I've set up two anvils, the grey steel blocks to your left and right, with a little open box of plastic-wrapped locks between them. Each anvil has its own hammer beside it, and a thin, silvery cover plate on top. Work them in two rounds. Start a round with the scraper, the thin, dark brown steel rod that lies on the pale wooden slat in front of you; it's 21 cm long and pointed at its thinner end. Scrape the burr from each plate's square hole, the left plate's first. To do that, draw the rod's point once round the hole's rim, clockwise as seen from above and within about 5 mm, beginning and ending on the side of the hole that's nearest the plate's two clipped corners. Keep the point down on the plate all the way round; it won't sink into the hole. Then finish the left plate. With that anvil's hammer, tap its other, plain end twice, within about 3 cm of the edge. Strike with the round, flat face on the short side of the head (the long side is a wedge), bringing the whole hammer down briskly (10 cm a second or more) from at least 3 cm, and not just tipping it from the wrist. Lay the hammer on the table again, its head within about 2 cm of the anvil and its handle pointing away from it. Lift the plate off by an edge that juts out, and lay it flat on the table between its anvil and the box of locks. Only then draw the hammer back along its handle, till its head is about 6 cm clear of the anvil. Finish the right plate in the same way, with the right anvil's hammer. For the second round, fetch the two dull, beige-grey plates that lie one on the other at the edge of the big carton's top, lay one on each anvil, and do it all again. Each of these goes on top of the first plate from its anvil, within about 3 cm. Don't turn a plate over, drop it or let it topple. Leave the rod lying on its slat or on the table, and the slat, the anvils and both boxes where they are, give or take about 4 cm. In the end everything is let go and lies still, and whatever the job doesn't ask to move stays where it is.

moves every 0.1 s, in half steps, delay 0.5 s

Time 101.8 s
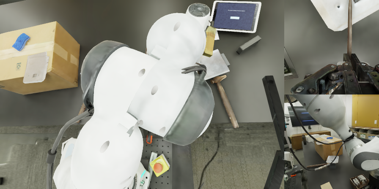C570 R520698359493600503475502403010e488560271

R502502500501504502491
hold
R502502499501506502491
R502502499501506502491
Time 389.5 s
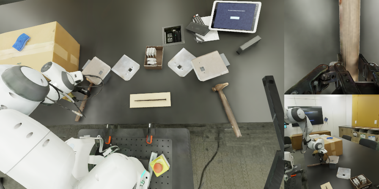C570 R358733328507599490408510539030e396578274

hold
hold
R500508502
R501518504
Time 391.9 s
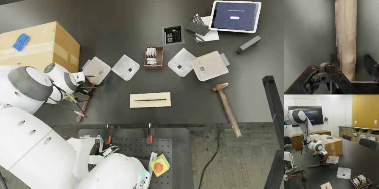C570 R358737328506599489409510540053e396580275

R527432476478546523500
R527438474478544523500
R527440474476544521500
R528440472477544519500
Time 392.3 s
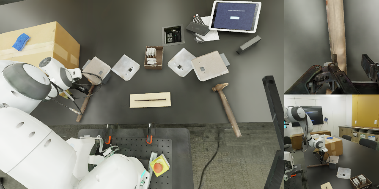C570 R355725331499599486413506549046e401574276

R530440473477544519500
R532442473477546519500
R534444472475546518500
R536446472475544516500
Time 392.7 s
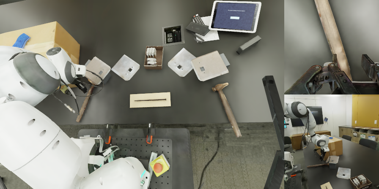C570 R358717331480595476429503570046e411568280

R538448473473544516500
R538450473473544516500
R538452473473546516500
R538454473472546513500
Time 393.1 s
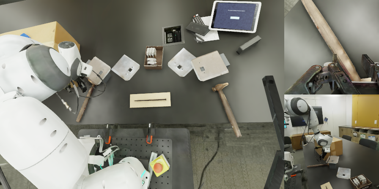C570 R361712331466590472444505583046e419564282

R540456473472546513500
R540458473470546513500
R539460475470548513500
R539462477468548512500
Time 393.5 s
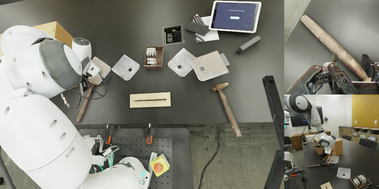C570 R365706331449581470466514593046e429561283

R539464477468548510500
R539466477466548510500
R538468479466548510500
R540470479466548512500
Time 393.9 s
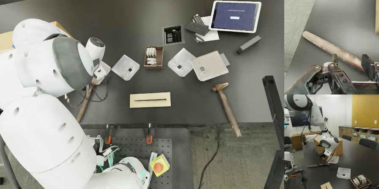C570 R370701331436571472485524596046e436559283

R542472482464550511500
R541474484464550511500
R541476484464548511500
R541478484464548511500
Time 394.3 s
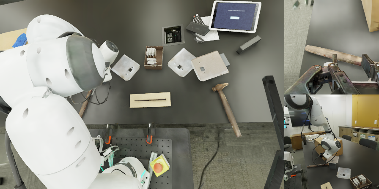C570 R374699332426563478502535594046e442559284

R541482486464548511500
R541484486464548511500
R543488486464548511500
R542490488462548511500
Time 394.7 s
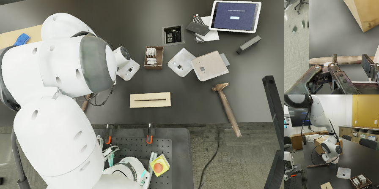C570 R380696333416553489521551583046e449558283

R542494488462548513500
R542498488462546513500
R540504490462546513500
R540508490462546513500
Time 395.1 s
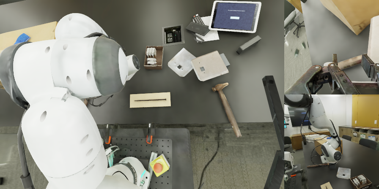C570 R385695335411546501533563570046e454558283

R537514491461546515500
R537518491461546517500
R535522490461548517500
R535524492463548517500
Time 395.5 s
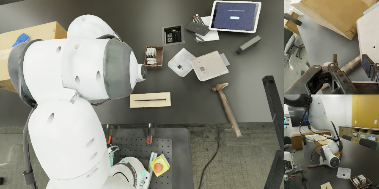C570 R391694337410540515542575551046e458558283

R531526491462546519500
R531528493462546519500
R522522487470532513500
R518522486472530513500
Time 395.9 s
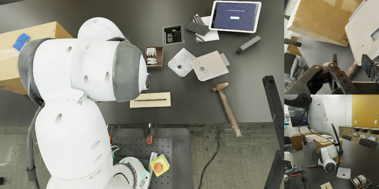C570 R397695340412536529544585529046e462559283

R514520487472528513500
R514522487474528514500
R511518482479520509500
R511520482479520509500
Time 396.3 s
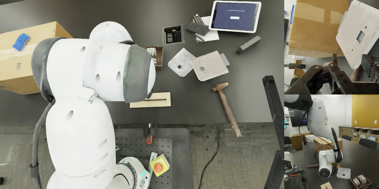C570 R401699342417534544540591506046e466562283

R510520484479520509500
R510520484477522511500
R510522484476524512500
R507518479481518510500
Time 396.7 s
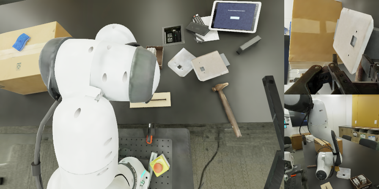C570 R403700344420533551535593495046e467564284

R506516475484512506500
R503512472487506503500
R503510474489504501500
R503508474489504501500
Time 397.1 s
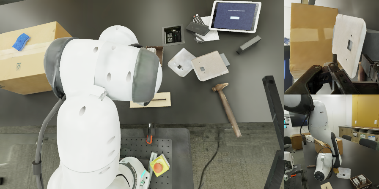C570 R404702346424532556530594486046e468565285

R503510474489504501500
R502508476492502500500
R503506480
R505502489
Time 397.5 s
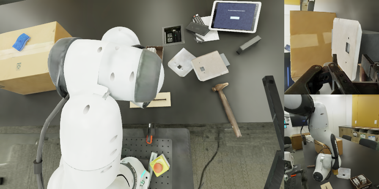C570 R405702346425532557528595483046e469566285

R505500497
R504498501
R504498501
hold
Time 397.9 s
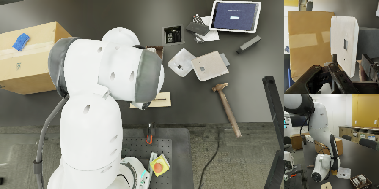C570 R404704343425533557526594479046e469566285

hold
hold
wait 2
R497502497
R496502499
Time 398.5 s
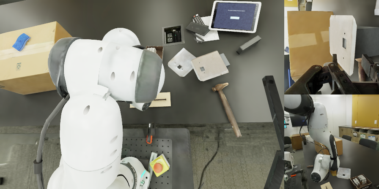C570 R405704343426534558527594479046e469566285

hold
hold
hold
hold
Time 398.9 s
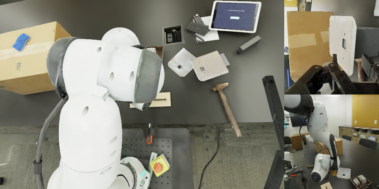C570 R405703343426534557527594479046e469565284

hold
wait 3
R494512509508502510492
R484522514516502519492
R477534519522502528494
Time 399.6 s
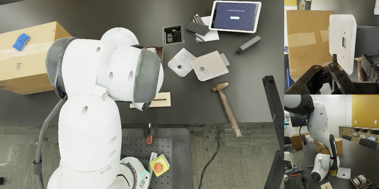C570 R405704343425535557527594479046e469566285

R472550520526500534500
R468558521529500532500
R464556526529502532500
R464544528525502525500
R466530528522502518500
R470516527519502513500
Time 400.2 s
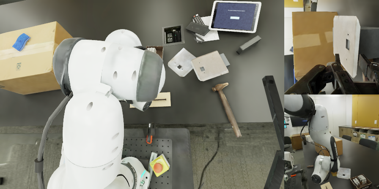C570 R402704345423525559519597483038e470572287

R473504524516502510500
R476500521515502508500
R478500515513500507500
R482500512513502507500
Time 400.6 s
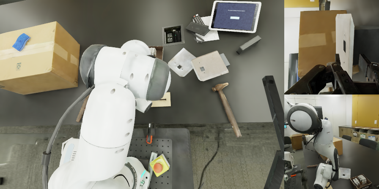C570 R398711348421511561507599491038e472586292

R483502508513502507500
R488502505511502507500
R491502502511502505500
R494500500509502504462
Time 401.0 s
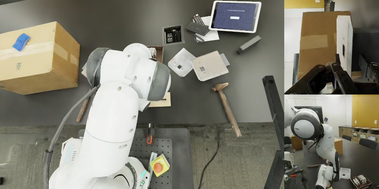C570 R395712351421507561504600493038e472591293

R496500501509502504462
R496500501509502504465
R496500501509502504474
R496500499509502504483
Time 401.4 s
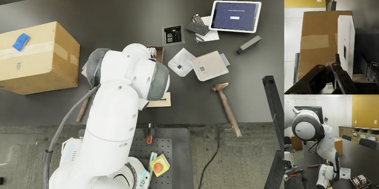C570 R393712352421506561504600494038e471592294

R498500500507502504493
R500502500503502503495
R502500500502502500495
R502500500500500500495
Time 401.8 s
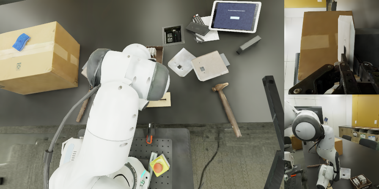C570 R393712352421505561503600496007e472593294

hold
hold
hold
hold
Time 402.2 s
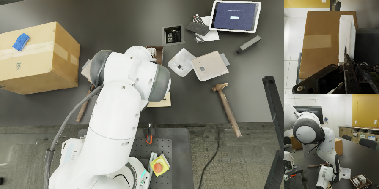C570 R392712352421502562501600499006e472595294

R506474501
R510446502
R535440507499500498495
R558440507
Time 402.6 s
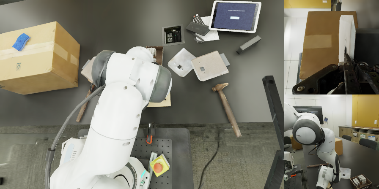C570 R393711352421501562501600499006e474595293

R579452508493498494495
R589464506491498496495
R592472505489498495495
R589474506489498495495
R585476505488498497495
R582476509488498497495
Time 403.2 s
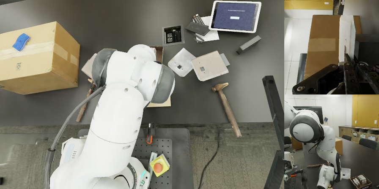C570 R399706355422501563502600501006e476591292

R584476511488498497495
R585476516490498498495
R584476517490498498495
R586476520490498498495
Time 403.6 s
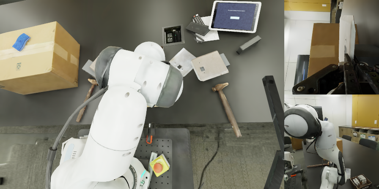C570 R414705357423504563505600500006e480587289

R573496523485498492495
R560518526481498485495
R527540525476498479495
R498550522475496477495
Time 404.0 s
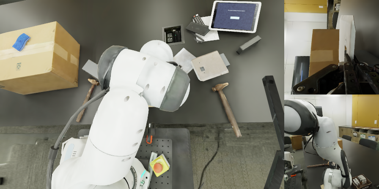C570 R429704360423508563507600497006e484583286

R481542518478496482495
R477538517479498484495
R483534518481500487495
R489530518483504487495
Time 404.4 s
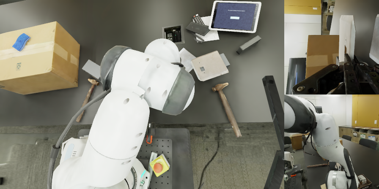C570 R439708362424518563515598491006e484582286

R496518517485504492495
R497516518487504495495
R498514516489506495495
R498516516489506495495
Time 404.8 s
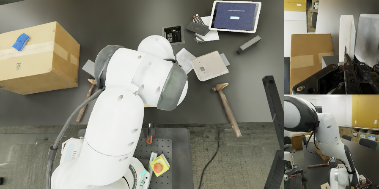C570 R436715363425528559524596484006e481582288

R496516516491506496495
R494516515489504495495
R494518517489504495495
R494514517491504496495
